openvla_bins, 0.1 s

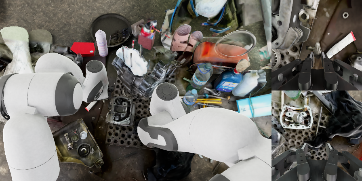R 95 134 1007, -1 40 92, 12 91 -40, 48. L -182 27 1225, -3 40 92, -98 17 -11, 19. Camera 1182, 2 -40 -92

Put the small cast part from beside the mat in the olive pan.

128 128 128 128 128 128 145 125 133 107 124 126 123 0
